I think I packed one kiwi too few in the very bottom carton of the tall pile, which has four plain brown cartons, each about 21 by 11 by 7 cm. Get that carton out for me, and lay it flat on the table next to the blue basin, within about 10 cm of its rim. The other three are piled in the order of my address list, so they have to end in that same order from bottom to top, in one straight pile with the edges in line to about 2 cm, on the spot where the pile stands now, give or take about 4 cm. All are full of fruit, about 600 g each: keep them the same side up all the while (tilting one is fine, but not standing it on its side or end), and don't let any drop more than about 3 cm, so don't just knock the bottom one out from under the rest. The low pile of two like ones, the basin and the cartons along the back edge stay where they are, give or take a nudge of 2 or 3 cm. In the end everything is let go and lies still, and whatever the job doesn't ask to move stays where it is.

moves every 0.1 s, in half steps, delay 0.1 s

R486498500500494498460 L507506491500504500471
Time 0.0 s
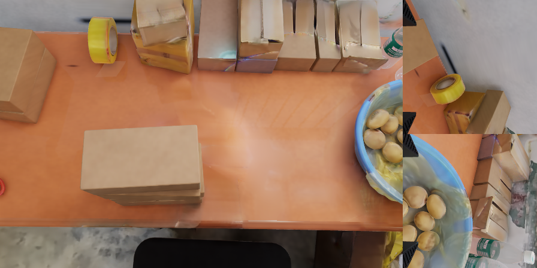C571 R622664297470559575594504533108e598642176 L378629339544558569583502445108e384620225

R470498497500490498460 L516512484500506500471
R447496496498482496460 L527522473498512502476
R431494493495476494460 L536528464498516502489
R427492494497474492460 L536530460498516502500
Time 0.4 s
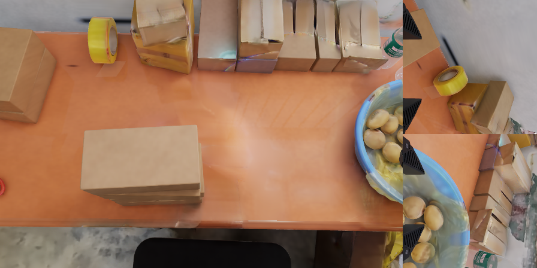C571 R613663297464561571590503544061e600640175 L383633334549559564579502438080e384622222

R427494494497474492460 L536530460498516502500
R425496494497474494460 L536530460498516502500
R425496494497474494466 L538530460498516502500
R427498492495474492478 L538530460498516502500
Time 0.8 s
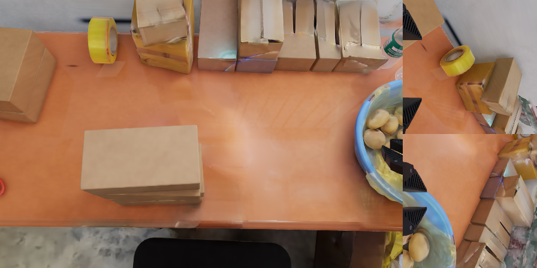C571 R598662295454564562580500559007e604638175 L391639326556560557571502429080e386626216

R425498492495474492493 L538530460498516502500
R425500494497474494500 L538530460498516502500
R425502494497474494500 L538530460498516502500
R425502494497474494500 L536530460498516502500
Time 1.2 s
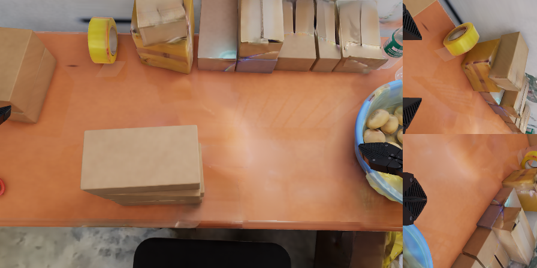C571 R585662294448567553570498571000e609635177 L398644319561561551563502422080e388628212

R425502494497472494500 L538530460498516502500e501496468
R427504494497472492500 L538530460498516502500e498492466
R427506494497474492500 L536532458498516502500
R425508496497474494500 L538530458498516502500
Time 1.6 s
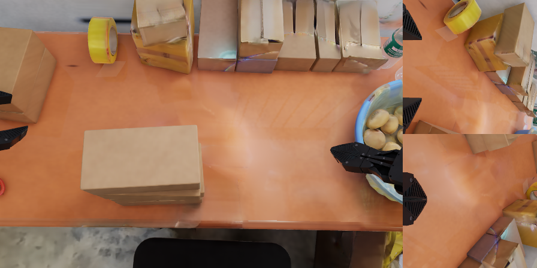C571 R568663293442571539553497585000e616633185 L406651310566563542552503415080e389629205

R427508496497474494500 L540530457498518502500
R427508496499474494500 L540532459498518502500e497490474
R427508494499474494500 L540534459496516500500e495486472
R427510494497474494500 L539534456496516502500
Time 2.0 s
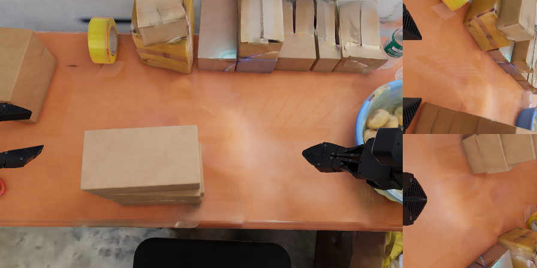C571 R553665291439574527537497593000e621631196 L414657302569564533541502409080e390629200

R427508496497474492500 L540532457498518502500
R429508498497474492500 L540532457496518502500
R429508498499474494500 L540532457496516502500e496486480
R429510498499474494500 L542532457498516500500e494484479
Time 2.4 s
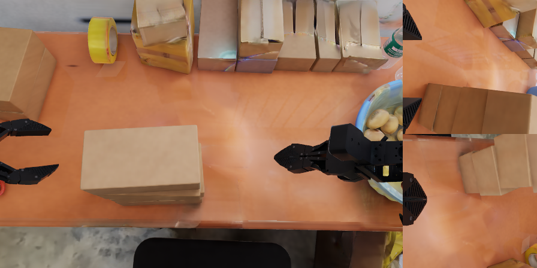C571 R540667290438577515521497598000e623630209 L421662295572565525532502405080e390628197

R429510498497474494500 L539532456496518500500
R458504501500484496500 L525520473498512500500
R462502502500486496500 L522516478498510502500
R458506499500484496500 L523518475498510502500
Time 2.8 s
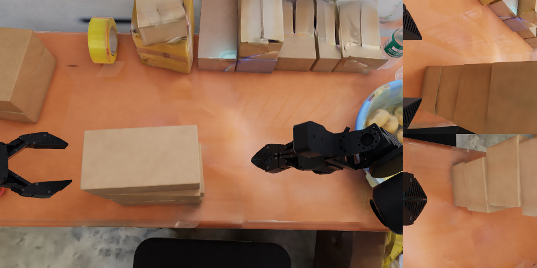C571 R529669289440580505507498600000e620630222 L427667288573566517522501403080e390626194

R456504499500484496500 L525520473498510500500
R474502501500492498500 L516512482500506500500e491484495
R478500502500494498500 L513510487500506500500e487480495
R480502500500492498500 L512510485498506502500
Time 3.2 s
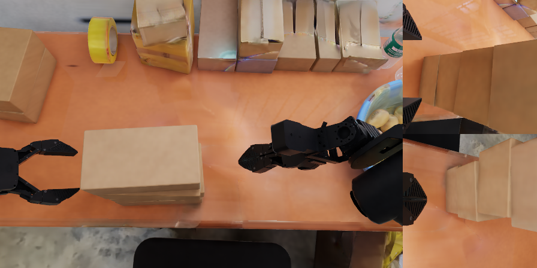C571 R522670289441581499498499600000e617631230 L431670284574566513516501401080e389625193

R478502498500492498500 L512512485498506500500
R482502500500494498500 L511510487
R484502500 L507508491
R488502501500496500500 L507506491498502500500
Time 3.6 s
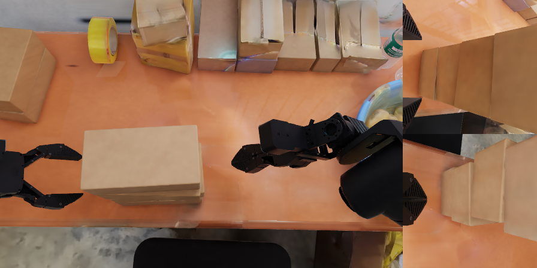C571 R519670289442582497493499600000e615631233 L433672282574567511514501401080e388624192

R490502501498494500500 L509506491498504500500e494490501
R490502501 L507506491e492488501
R488500501500496498500 L507506491500504500500
R490500499 L505504493
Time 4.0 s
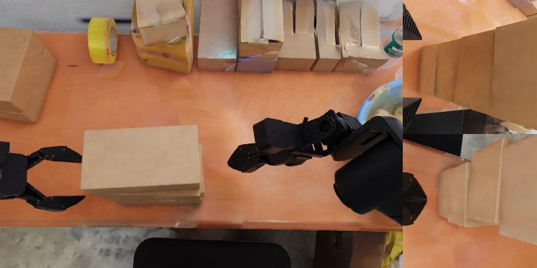C571 R516671288443582494490500599000e613632235 L434673280574567509512500401080e388623192

R496500502 L504502498
hold
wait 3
R490502497 L512502501
R479504492500502500500 L522504502500502500500
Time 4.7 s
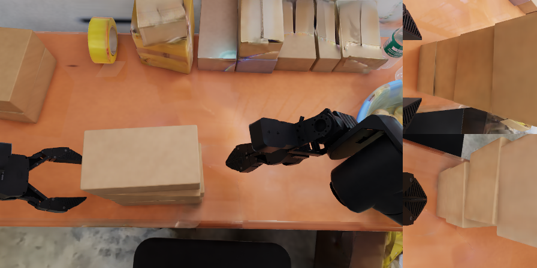C571 R515671289443582494490500599000e612632237 L435673280574567509511500401080e387623193

R462504484500504500500 L536506502500506500500
R453504479500506500500 L547508505500508500500
R466502484 L532504503
R474502487 L524502501
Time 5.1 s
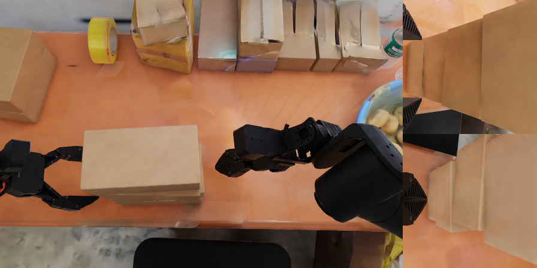C571 R508672285443582495493501600000e607635238 L443674281574567505507500400080e387623195

R475502491502502502500 L525504503500502502500
R471502491 L528504501
R473504493 L526502501
R483504496 L516502500
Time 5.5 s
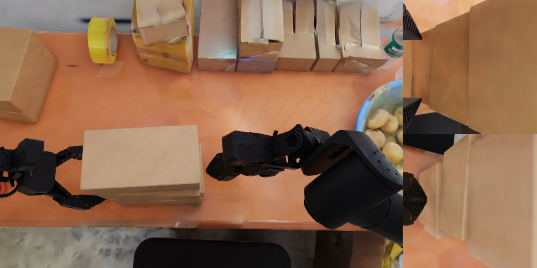C571 R503673284443582497494500600000e604637239 L448675281574567505507500400080e387623196

R489498495 L512498499500502498500
R487496493500498502500 L514496498
R485494492 L516494496502502496500
R485494492 L516494496
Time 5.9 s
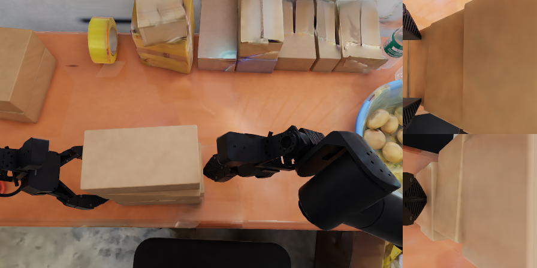C571 R503673284443582497494500600000e603637240 L448676281574567505507500400080e387623197

R481490490500494504500 L518492496502504496500
R479488488500494504500 L522490496502504496500
R476486486501492506500 L523488493501504494500
R474486487501492506500 L525486493501506494500
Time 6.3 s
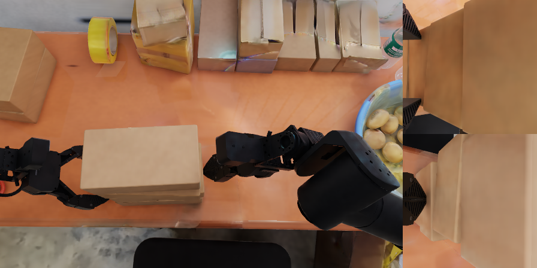C571 R503673284443582496494500600000e603637240 L448676281574568505507500400081e387623197

R476486486503494506500 L523488493501506494500
R476486486503494506500 L523488493501504494500
R476486486501494506500 L523488491501504492500
R476486486501492506500 L523488491501504492500
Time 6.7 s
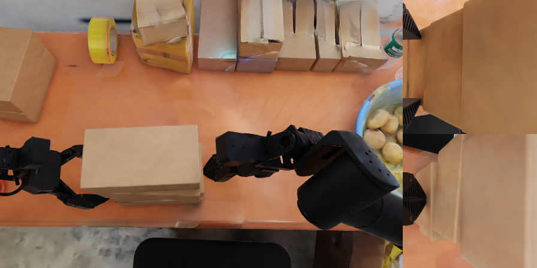C571 R502673284443582496494500600000e603637240 L448676282573568505507500400081e387623197

R476486486501492506500 L523488491501504494500
R476486486501494506500 L523486491501506494500
R476486486503494506500 L523486491501506494500
R476486486503494506500 L523488491501504494500
R476486486501494506500 L523488491501504492500
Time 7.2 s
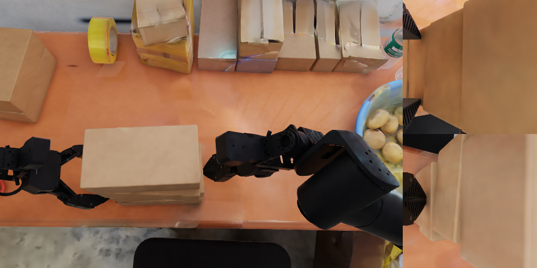C571 R502673284443582496494500600000e603637240 L448676282573568505507500400081e387623197

R476486486501494506500 L523488491501504492500
R476486486501494506500 L523486491501506494500
R476486486501494506500 L523486491501506494500
R476486486501494506500 L523488491501504494500
R476486486501494506500 L523488491501504492500
R476486486503494506500 L523486491501504492500
R476486486503494506500 L523486491501506494500
R476486486501492506500 L523486491501506494500
R476486486501492506500 L523488491501504494500
R476486486501494506500 L523488491501504492500
R476486486501494506500 L523486491501504492500
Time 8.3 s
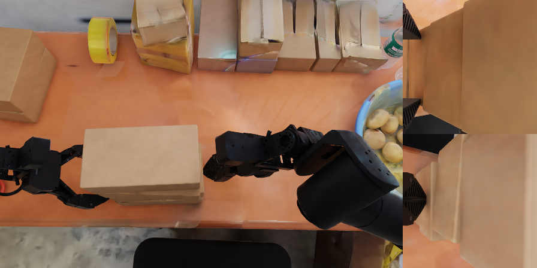C571 R502673284443582496494500600000e603637241 L448676282573568505507500400081e387623197

R476486486501494506500 L523486491501506494500
R476486486503494506500 L523486491501506494500
R472484481501492508500 L525486491501504492500
R469482477501490508500 L527484491501504492500
R467478477501490508500 L527480491503504492500
R465474478501490508500 L529476493503504492500
R467466477501490508500 L529468493503506492500
R467458477503488510500 L527460493503506492500
R468454479503488510500 L527456493503506492500
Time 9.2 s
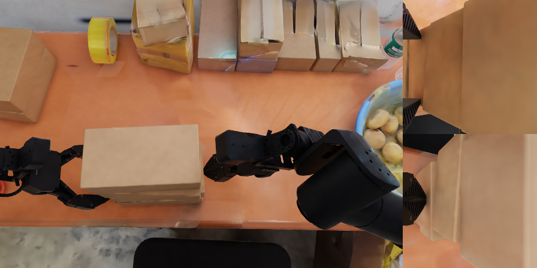C571 R503672284443582496494501600000e602637242 L448674282573568505507500400081e387623196

R470452479503490508500 L527454493503506492500
R468462479503490508500 L527462493503506492500
R468472479503490508500 L525472493503506492500
R467476477501490508500 L527478491501506490500
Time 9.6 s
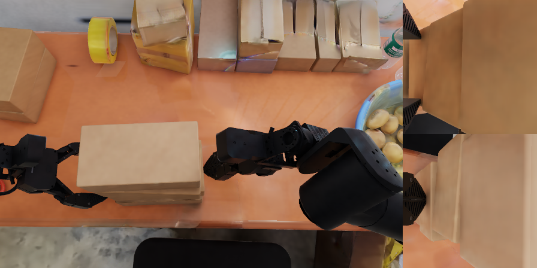C571 R503669284444582497494500600000e602636243 L449671282573568505507500400081e386623196

R468476479501490508500 L527478491503506490500
R468476479501488510500 L527478491503506492500
R468478479503488510500 L527478491503506492500
R470478479503490508500 L527478493503506492500
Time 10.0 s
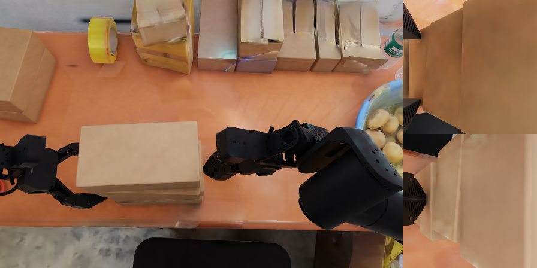C571 R502668284443582496494500600000e602636243 L448671282573568505507500400081e386623196

R469478477501490508500 L527478493503506492500
R470478479501490508500 L529478491503506492500
R470478479503490508500 L529478491503506492500
R472478483503490508500 L530478497503506490500
R473478489501490508500 L532478503503506490500
